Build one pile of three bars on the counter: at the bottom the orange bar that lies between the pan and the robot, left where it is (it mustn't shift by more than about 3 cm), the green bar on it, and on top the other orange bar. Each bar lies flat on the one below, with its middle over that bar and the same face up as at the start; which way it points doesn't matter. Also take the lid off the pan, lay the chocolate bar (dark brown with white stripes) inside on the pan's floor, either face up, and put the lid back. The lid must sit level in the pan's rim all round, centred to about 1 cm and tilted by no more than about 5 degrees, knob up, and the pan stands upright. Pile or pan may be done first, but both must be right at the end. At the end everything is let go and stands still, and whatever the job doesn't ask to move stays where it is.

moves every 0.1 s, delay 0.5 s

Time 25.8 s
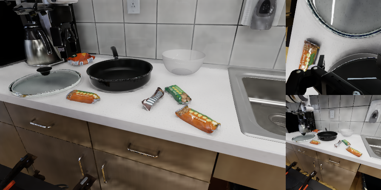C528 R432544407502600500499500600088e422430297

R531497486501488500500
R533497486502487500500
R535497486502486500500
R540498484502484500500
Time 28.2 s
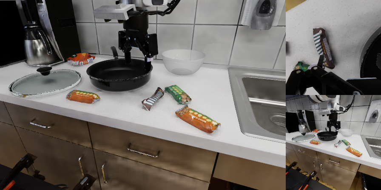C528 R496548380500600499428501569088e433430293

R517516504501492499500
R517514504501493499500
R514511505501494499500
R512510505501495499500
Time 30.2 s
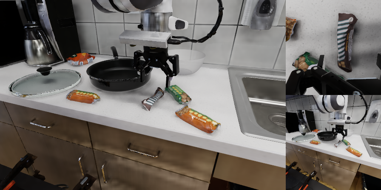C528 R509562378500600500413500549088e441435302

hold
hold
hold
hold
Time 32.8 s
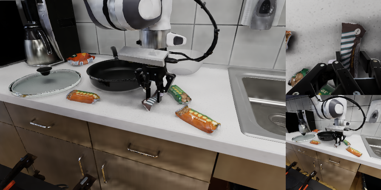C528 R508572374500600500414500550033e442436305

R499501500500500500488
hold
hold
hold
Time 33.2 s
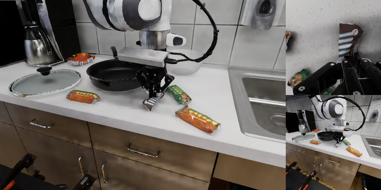C528 R508573374501600500414500550013e442436305

hold
R499496499
R499490499
R499479499
R499468499
R500460498
R499456496
R500464495
R501473495
R502482494
R502488493497501500490
R503489493497501500490
R503489493497501500490
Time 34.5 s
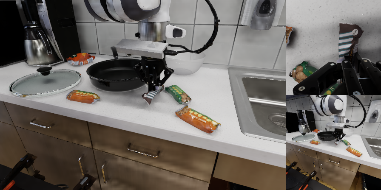C528 R507566375500600502413499550013e440434302

R503489495
R503491497
R502494499
R501498500
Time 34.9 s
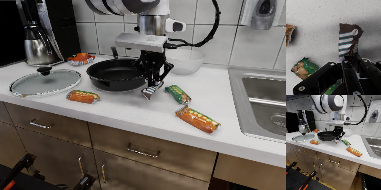C528 R507563375500600503413499550013e439433300

hold
R500502501
R500502501
R500502501
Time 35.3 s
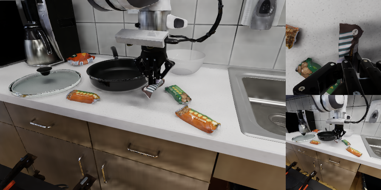C528 R508561374500600500414500551013e439433299

R500502501
R500502501
R500502500
R501502500
R501502500
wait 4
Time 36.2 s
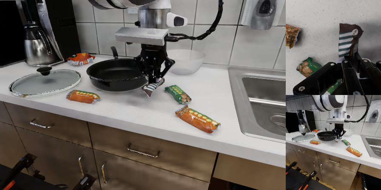C528 R508560374500600500414500551013e438433298

hold
hold
R500491502500503500490
R499483503500505500490
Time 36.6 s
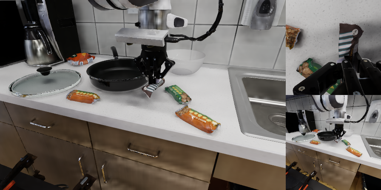C528 R508561373500600500414500551013e438433299

R493470510500510500490
R487459516500514500490
R479461524500516500490
R474466529500517501490
R472476530499516501490
R471486533499516501490
R472493535499516501490
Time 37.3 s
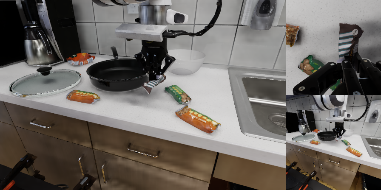C528 R508557376501600500417500556013e438433298

R473498537499516500490
R482501526498511501490
R482504527498512501490
R482506529498513501490
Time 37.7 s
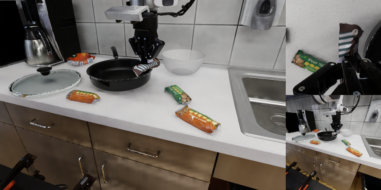C528 R501547386501600501428500569013e435432298

R478507535499515501490
R482506527499511501490
R481509529499512501490
R480512530499513501490
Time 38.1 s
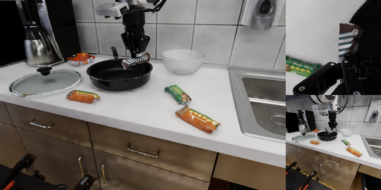C528 R493546396501600501439500579013e434433301

R477514535499515501490
R482511527499511501490
R483518527499512501490
R485524526500513502490
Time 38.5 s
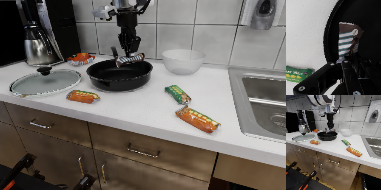C528 R487548404501600501450500586013e434435307

R485527527500514502490
R487531525501512502490
R489531522502510501490
R492529518502507502490
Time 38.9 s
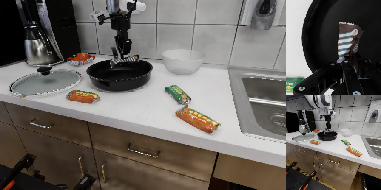C528 R480551413502600500461501592013e434438313

R494522513502505502490
R496517511503504502490
R497514509503503502490
R497512507503502502490
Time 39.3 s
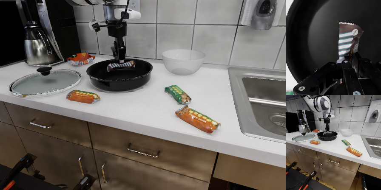C528 R476559418502600498472503596013e434442319

R496511506503502503490
R496508506503502503490
R496508506503502503490
R496509506503501503490
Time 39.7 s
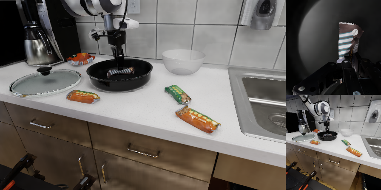C528 R475566420503600497476503597013e434445324

R496509506503501502490
R496508506503501502490
R496506506503501503490
R496504505503501503490
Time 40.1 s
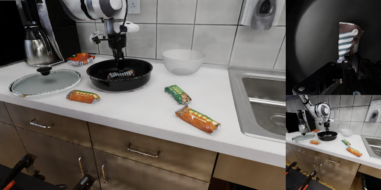C528 R476569421503600497477503597013e434446325

R496502505503501503490
R496502505503501503490
R496502505503501503490
R497502504502501502490
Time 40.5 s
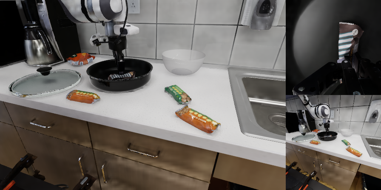C528 R476571421503600497477503597013e435447326

R498501502
hold
hold
hold
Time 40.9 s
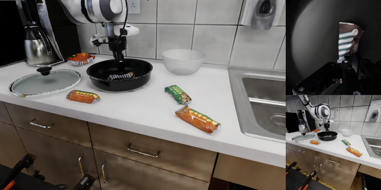C528 R475571421502600498478502597013e435447326

hold
hold
hold
hold
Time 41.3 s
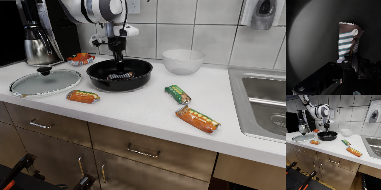C528 R474571422501600499479501598013e435447326

R500501499500500500530
R500501499500500500530
R500501499500500500529
R500500500500500500519
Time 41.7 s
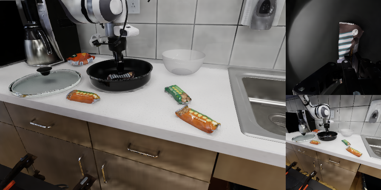C528 R474571422500600499478501598013e435447326

R500499500500500500510
hold
hold
hold
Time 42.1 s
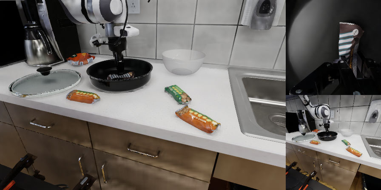C528 R475572422500600499478501598028e435447326

hold
hold
hold
hold
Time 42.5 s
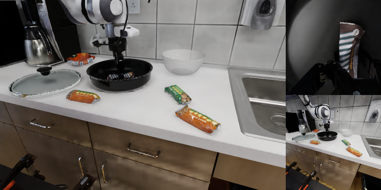C528 R475572422500600499478501598043e435447326

R499490500
R499481500
R491465499500502500500
R483453497500504500500
R463448493498509501500
R447449491498514501500
R440461488497516500540
R441474485497516500540
R446483483496515499540
R465491482496512499532
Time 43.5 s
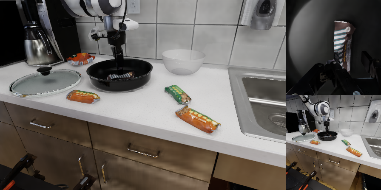C528 R473564424501600502479498598043e434445323

R468493483496511498523
R466494483496512498513
R460493484496513498500
R468494485496510498500
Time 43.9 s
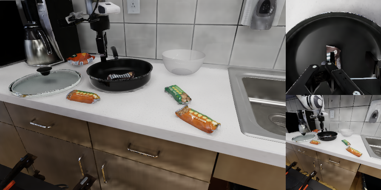C528 R456552425499600503491497600060e428439317

R466494484496510497500
R465494484496512497500
R460495484496513497500
R470495485496510496500
